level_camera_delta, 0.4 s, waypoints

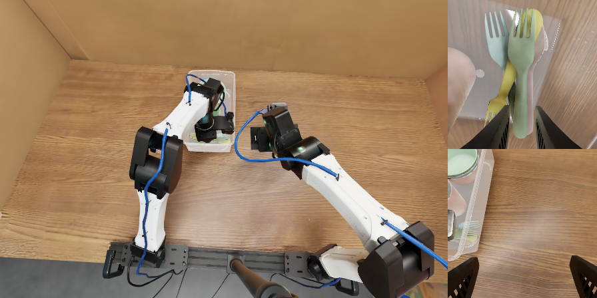R 149 679 336, -5 77 63, 100 0 8, 90. L -50 799 371, 2 100 -6, 17 -6 -98, 24. Camera 862, 1 92 38, 100 -1 0

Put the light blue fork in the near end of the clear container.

R500500500500500500501 L500420510510498496498
